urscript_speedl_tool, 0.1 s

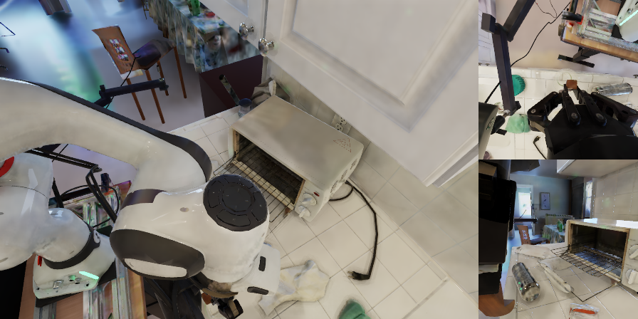R -52 568 95, -14 98 -10, -56 0 83, 22. Camera 755, 0 79 62, 100 0 0

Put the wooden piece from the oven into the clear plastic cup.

speedl(in_tool([-0.001, 0.001, 0.089, 0.00, 0.00, 0.00]), a=5)
rq_move(254)
